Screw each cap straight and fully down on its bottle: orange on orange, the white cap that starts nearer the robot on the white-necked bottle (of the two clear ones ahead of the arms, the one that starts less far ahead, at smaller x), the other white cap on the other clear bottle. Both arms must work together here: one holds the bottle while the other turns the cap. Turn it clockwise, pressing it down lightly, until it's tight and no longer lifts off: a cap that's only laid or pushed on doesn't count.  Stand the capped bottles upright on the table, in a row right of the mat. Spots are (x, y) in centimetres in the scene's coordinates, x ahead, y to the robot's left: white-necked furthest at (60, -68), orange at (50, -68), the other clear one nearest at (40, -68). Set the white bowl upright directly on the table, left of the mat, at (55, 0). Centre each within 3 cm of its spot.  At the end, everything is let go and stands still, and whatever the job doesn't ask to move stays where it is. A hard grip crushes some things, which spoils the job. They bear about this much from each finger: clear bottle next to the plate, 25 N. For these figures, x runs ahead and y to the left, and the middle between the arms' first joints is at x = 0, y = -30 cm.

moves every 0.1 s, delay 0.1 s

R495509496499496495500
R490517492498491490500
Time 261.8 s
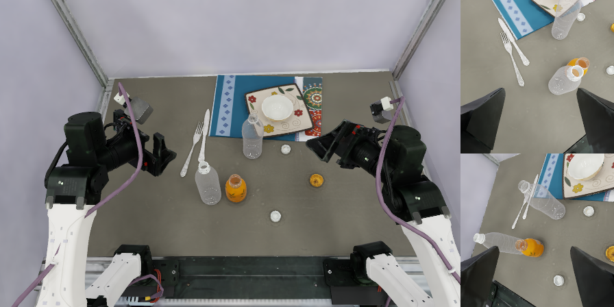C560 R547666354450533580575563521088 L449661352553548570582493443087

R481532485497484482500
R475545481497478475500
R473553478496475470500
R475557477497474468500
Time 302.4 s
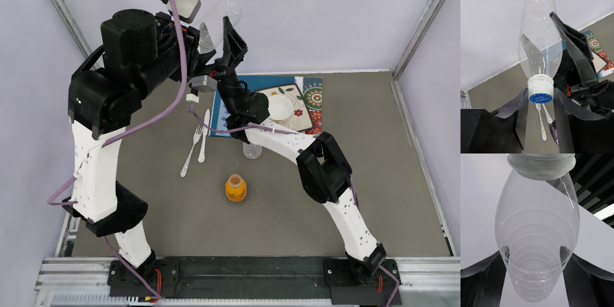C560 R482616401468414540586456474062 L473611377536529589589518459029

R502504507497500501490 L496493484503505502490
R503504509497501501490 L498492485503505502490
R505505510496501501490 L500500500500500500490
R506505512496501502490 L500500500
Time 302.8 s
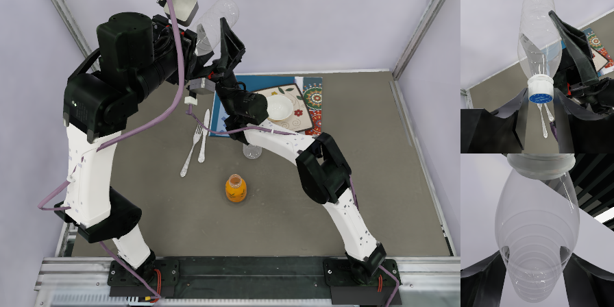C560 R481616399466414538586455475062 L471611375535529589589519459029

R507506513495502502490
R507505513495502502490
R507505513495502502490 L502500501503503507490
R507505513495502502490 L503501502506505514490
R507505513495502502490 L504502503509507521490
R507505513495502502490 L506503504512508527490
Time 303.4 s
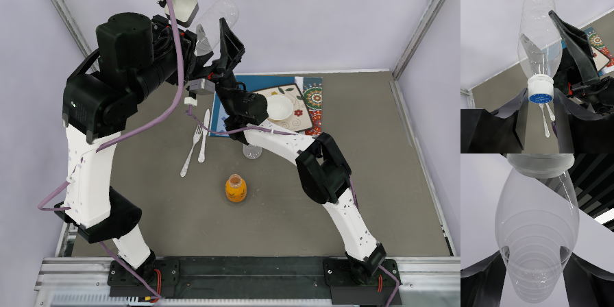C560 R481616399467414538586455474062 L472611375535528589588522458029

R505505511496501501490 L500500500500500500490
R503504509497500500490 L500500500500500500490
R501504507 L499500499498500497490
R501504505 L501499498
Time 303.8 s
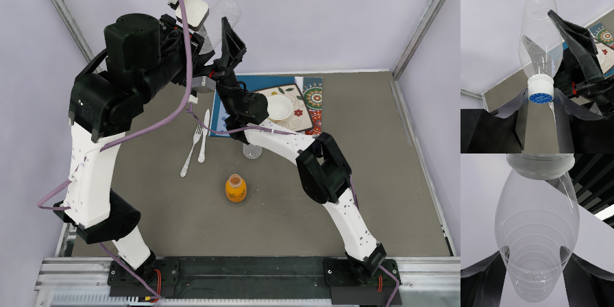C560 R482617401467414540586455475062 L472611376534528590586531458029

R501503504 L501499498
R501503504 L501499498
R501503504 L501499498500501498525
R501503504 L501499498500501498525
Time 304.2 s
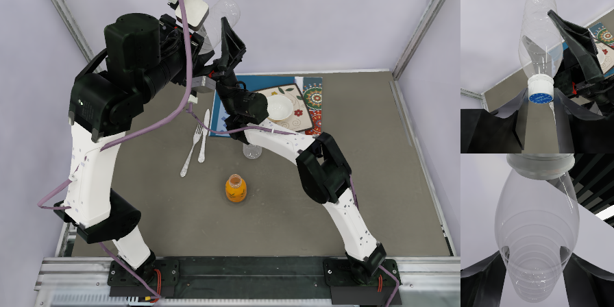C560 R481617401467415540586455475062 L472611377534528590586531458030

R501502503 L501499498500501499521
R505498500 L500495496
R507497498502500504490 L499493496501501497500
R507496497502500504490 L499493496501501497500
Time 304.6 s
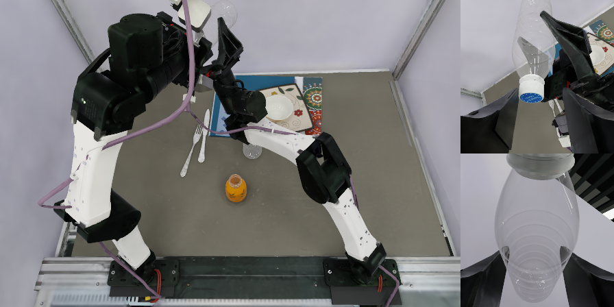C560 R479619403464417543584451477062 L473613377533530590585531458053

R507496497502500504490 L499494496
R507496497502500504490 L501499498
R508496497502500504490 L501502499
R513498505502500505490 L497500490
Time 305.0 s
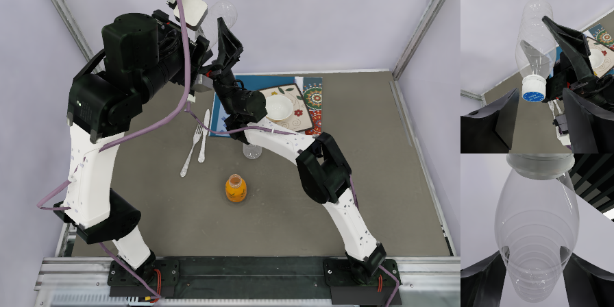C560 R479619403464418544584451477062 L472611376534527590586530458053

R517501514501500505490 L494497481
R539507525497501507490 L483500467498502498500
R558512532492502510490 L471503454498503496500
R576519531486502513490 L457520459498506492500
R587519524483502516490 L451526471500509484500
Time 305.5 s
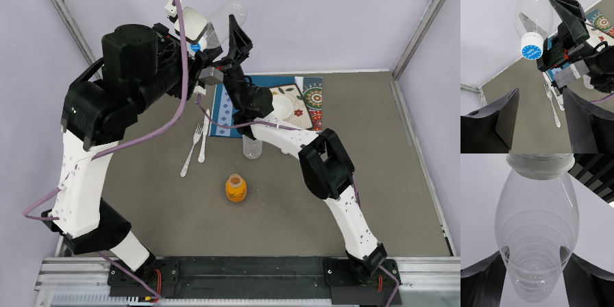C560 R488625413466421550584450478062 L469617369536535587583531454053

R592511511484502520490 L454537489501511480500
R593504502487502524490 L470542500501517479500
R588511501487502524490 L485546505501523480500
R583524504486502523490 L488550506501527482500
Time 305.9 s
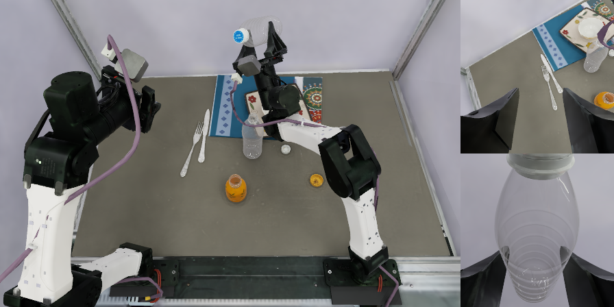C560 R513638422477433570587454485062 L447633363538534586588515455053

R577535508484502522490 L489544502502527484500
R574541509484502521490 L489537497504527485500
R571541509483502520490 L496523493507524488500
R570540508484501520490 L500517492507522491500
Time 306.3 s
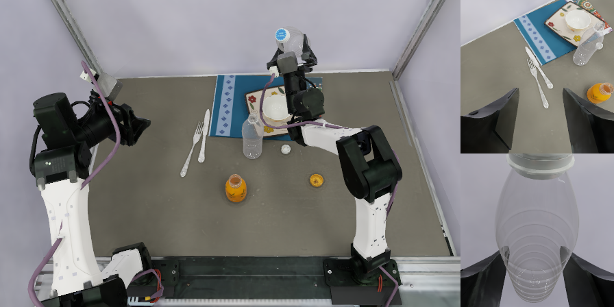C560 R539655429492449586593466488062 L435653366556530577582496443053

R569540509484501519490 L505508493506517494500
R567540509484501519490 L507502495505513496500
R565542510484501519490 L507501496503509497500
R561544510483500518490 L506502496501506498500
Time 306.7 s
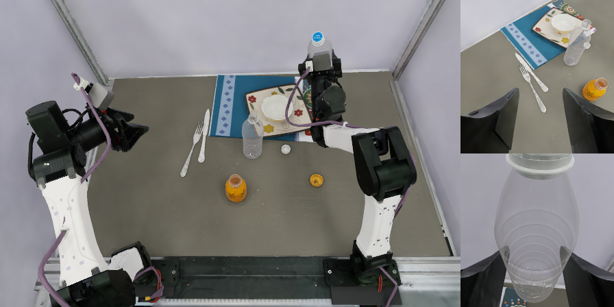C560 R563673435506470595597478487062 L436654365565524572575497434053

R558544511484499517490 L504503497500505498500
R556547512483498517490 L503504498500504498500
R555552514482498516490 L503504498499503498500
R553556517482498516490 L502504498499503498500
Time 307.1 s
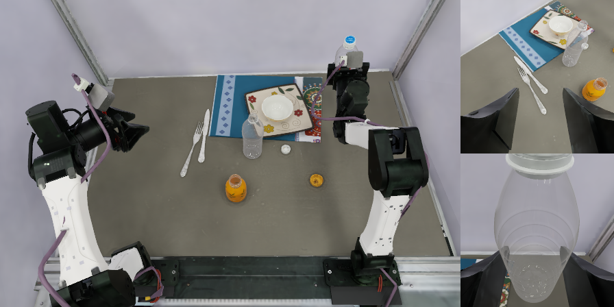C560 R582686438513488598598489486062 L436654365566523572574498433053

R539557517486497514490 L502505498499503498500
R526553515491496511490 L502505498499503498500
R508543510497496507490 L502505498498503497500
R499531508502496504490 L502505498498503497500
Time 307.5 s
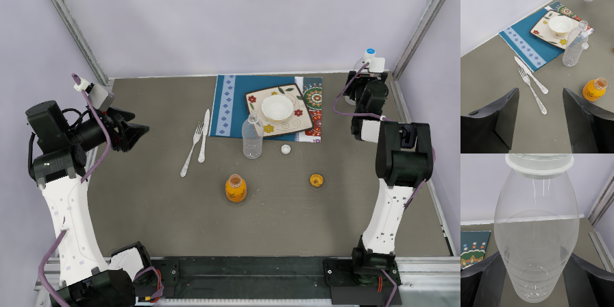C560 R599708441517511598599498483062 L436654365566523571574498433053

R493512508507496502490 L502505498498503497500
R493501507509496501490 L502505498498503497500
R494502505507497501490 L502505498498503497500
R494504504505497501490 L502505498498502497500
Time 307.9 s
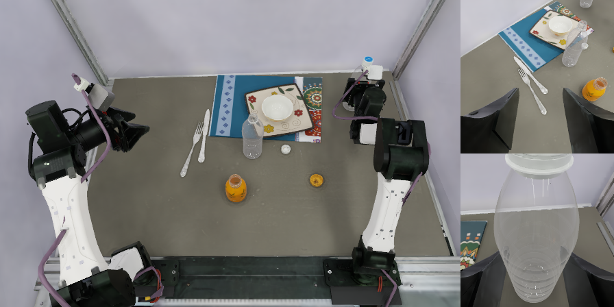C560 R599715442515510598599500485062 L436654365566523571574498432053

R495504503503497501490 L502505498498502498500
R495504502502497501490 L502505498499502498500
R495504502502497501490 L502505498499502498500
R494504502502497501490 L502505498498502498500
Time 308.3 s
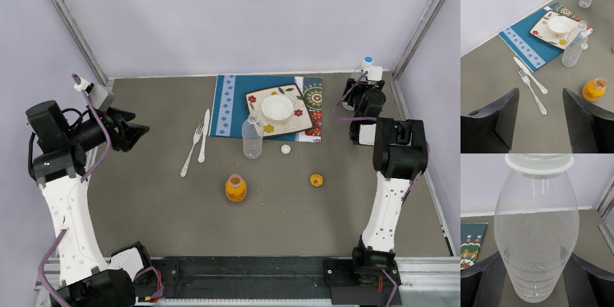C560 R599715442515508599599500485062 L436654365566523571574498432053

R494504502502497501490 L502505497498502498500
R494504502502497501490 L502504497498502498500
R495504502502498501490 L502504497498502497500
R495504502502498501490 L502504497498502497500
R495504501501498501490 L502504497498502498500
R495504501 L502504497498502498500
R495504501 L502504497498502498500
R495504501 L502504497498502497500
R495504501 L502504497498502497500
R495504501 L502504497498502498500
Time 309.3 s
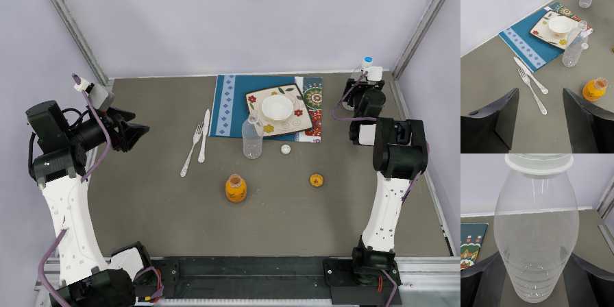C560 R599715442515508599599500485062 L436654365566523571574498432053

R496504501 L502504497498502498500
R496503501 L502504497498502498500
R497503500 L502504497498502497500
R497503500 L502504497498502497500
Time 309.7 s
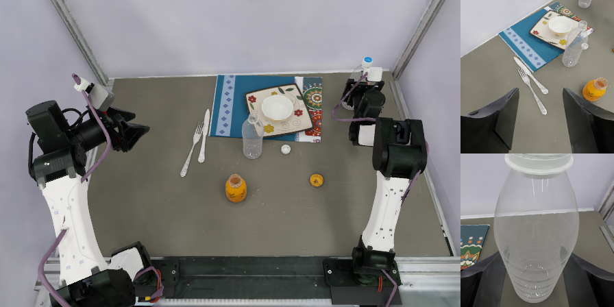C560 R599715442514506599599501486062 L436654365566523571574498432053

R497504500 L502504497498502497500
R497504500 L502504497498502498500
R497504500 L502504497498502498500
R497504500 L502504497498502498500
R497503500 L502504497498502498500
R497503500 L502504497498502498500
R498503500 L502504498498502498500
R497503500499499500526 L502504498498502498500
R497503500499499500526 L501505498498502498500
R497503500499499500525 L502505497498502498500
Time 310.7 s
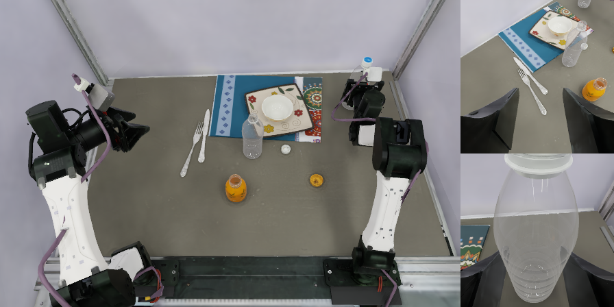C560 R598717442513508599599501487084 L437654365567523571573498432053

R499497500 L501504498498502498500
R500488501504500500500 L502505498498502498500
R500485501504500500500 L501505498498502498500
R500485501504500499500 L501505498498502498500
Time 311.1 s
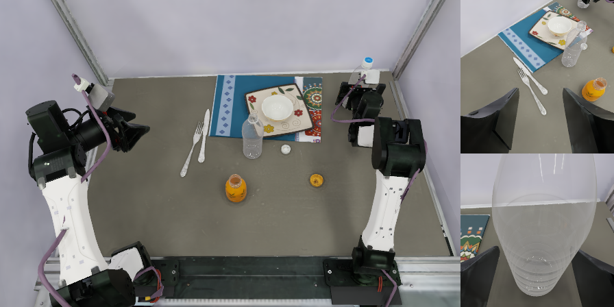C560 R598720442512511599599502488086 L437654365567523571573498432053

R501485501504501499500 L501505498498502498500
R501485501504501499500 L502505498498502498500
R500482491503501499500 L502505498498502498500
R499478481 L501505498498501498500
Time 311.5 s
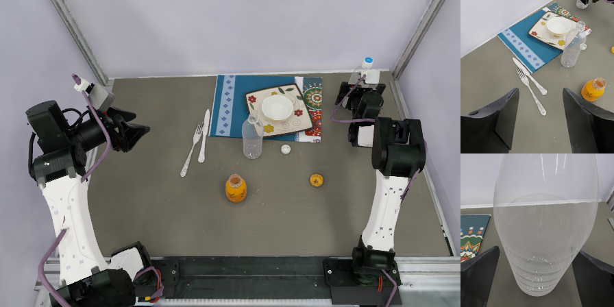C560 R598720442512511599599502488086 L437654365567523570573498431053

R496473462500501499500 L501504498
R494459449499501499500 L501504498
R485449440496498499500 L501503499
R477449437492495498500 L501503499
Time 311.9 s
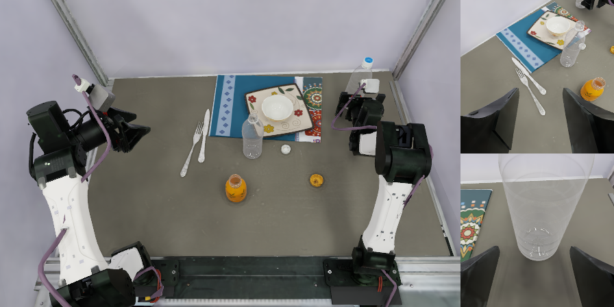C560 R596720428511521597599502488086 L437654365568523570572497431053

R466466432482492497500 L500503499
R458488426473489496500 L500503499
R454506421465487495500 L500503499
R454517414460486495500 L501503499
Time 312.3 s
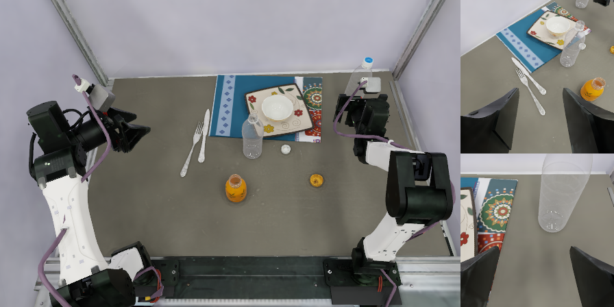C560 R583707410502535594600501498086 L437654365568523570572497431053

R457523410458486494500 L501503499
R458523407457486493500 L500502499
R460517409458486493500 L500502499
R461508412461487493500 L500502499
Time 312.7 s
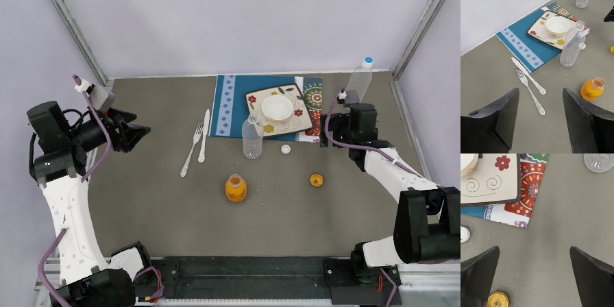C560 R566714385489569571599501515086 L437654365568523570572497431053

R471513426468490494500 L501502499
R481523437474494494500 L501502499
R496531460484499495500 L500502499
R503534478492501496500 L500502499
